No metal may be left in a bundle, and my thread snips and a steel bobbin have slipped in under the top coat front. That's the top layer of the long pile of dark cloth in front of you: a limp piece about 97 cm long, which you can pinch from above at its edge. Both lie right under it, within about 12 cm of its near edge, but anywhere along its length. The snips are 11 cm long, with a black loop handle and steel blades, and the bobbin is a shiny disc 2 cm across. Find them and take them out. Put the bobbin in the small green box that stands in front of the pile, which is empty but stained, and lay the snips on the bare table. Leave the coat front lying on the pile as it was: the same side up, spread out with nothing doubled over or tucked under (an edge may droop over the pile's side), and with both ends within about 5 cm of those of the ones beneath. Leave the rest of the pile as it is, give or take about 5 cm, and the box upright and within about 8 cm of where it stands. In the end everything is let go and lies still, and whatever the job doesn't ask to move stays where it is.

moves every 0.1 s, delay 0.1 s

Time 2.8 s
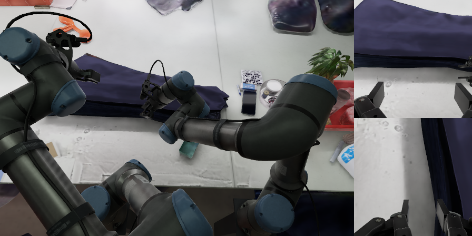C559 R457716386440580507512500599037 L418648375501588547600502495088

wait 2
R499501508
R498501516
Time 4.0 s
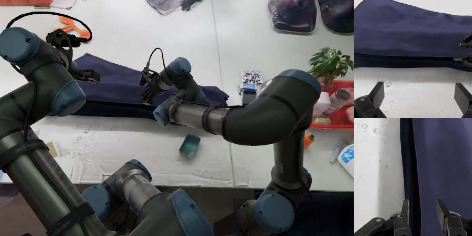C559 R455718405440580507511500599037 L418648375501588547600502495088

hold
R496505500
R492510500
R488517500
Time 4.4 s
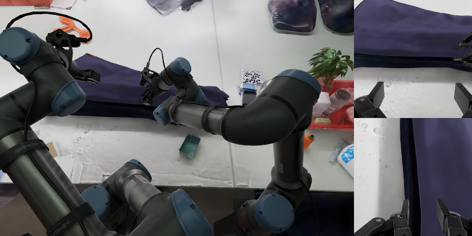C559 R455719405440580507511500599037 L418648375501588547600502495088

R487519501
R490517500
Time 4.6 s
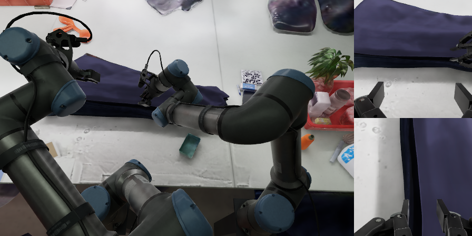C559 R453722405440580507511500599037 L418648375501588547600502495088

R495513500
R499507500500500500462
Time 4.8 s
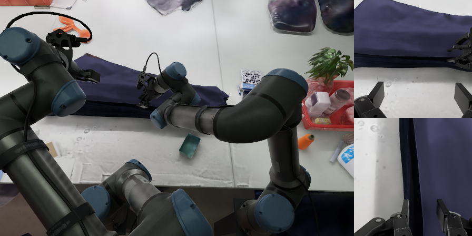C559 R451725405440580507511500599037 L418648375501588547600502495088

R500505500500500500462
R500502500500500500463
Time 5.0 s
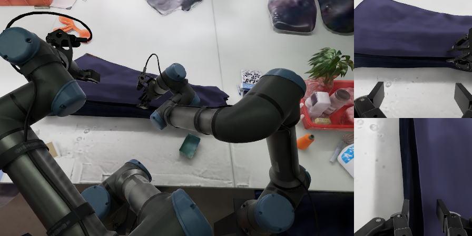C559 R451726405440580507511500599030 L418648375501588547600502495088

R500501500500500500477
R500501500500500500491
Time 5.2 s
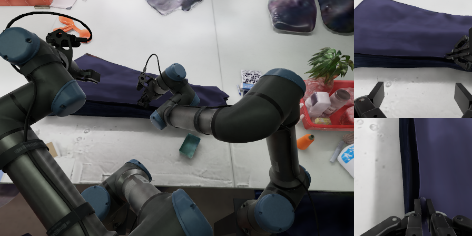C559 R451726405440580507511500599009 L418648375501588547600502495088

R500501500500500500491
R500501500500500500491
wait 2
R500495501
R500490503
R501478506
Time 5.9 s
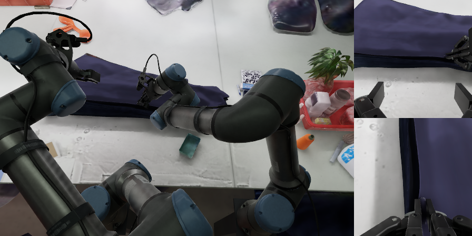C559 R451726405440580507511500599009 L418648375501588547600502495088

R501468510
R501470509
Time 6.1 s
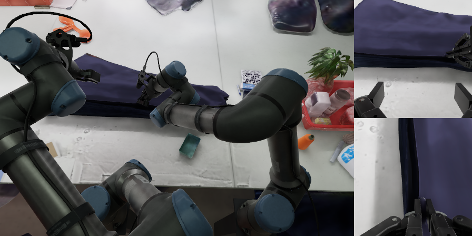C559 R451722406441580507511500599009 L418648375501588547600502495088

R500478507
R500489503
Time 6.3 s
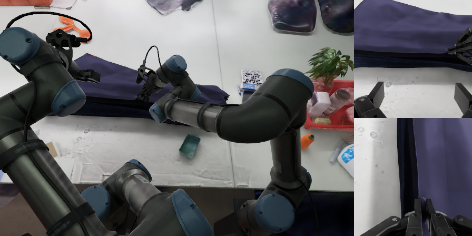C559 R451717408441580507511500599009 L418648375501588547600502495088

R500493501
R500497500
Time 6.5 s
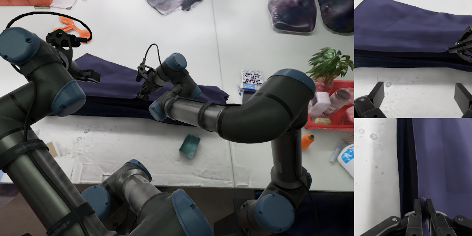C559 R451716408441580507511500599009 L418648375501588547600502495088

R500498500
hold
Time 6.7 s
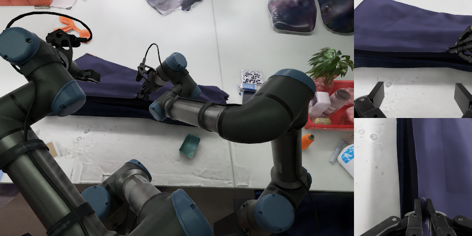C559 R451715408440580507511500599009 L418648375501588547600502495088

hold
R500491502
R500484504
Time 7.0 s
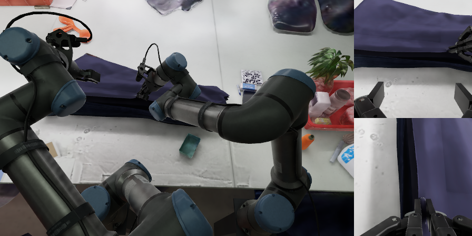C559 R451715408440580507511500599009 L418648375501588547600502495088

R501466514499500500491
R502454523498500500491
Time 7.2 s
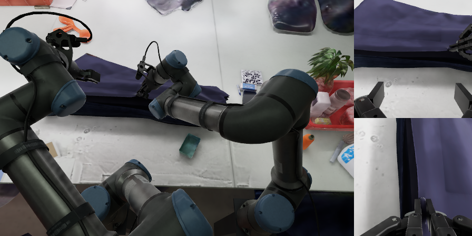C559 R451712409441580507511500599009 L418648375501588547600502495088

R503447534496500501491
R504451537494500501491
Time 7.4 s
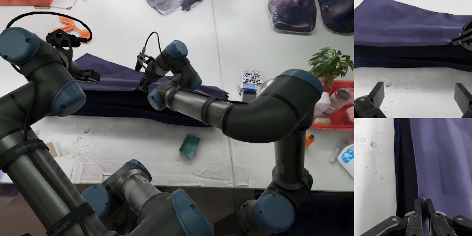C559 R452703414440580505511502599009 L418648375501588547600502495088

R504457540493500501491
R504460539493500501491
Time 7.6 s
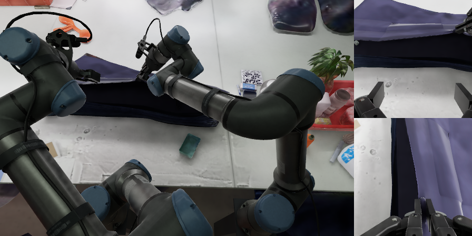C559 R453694421440580502511506599009 L418648375501588547600502495088

R503464540496500501491
R504466541
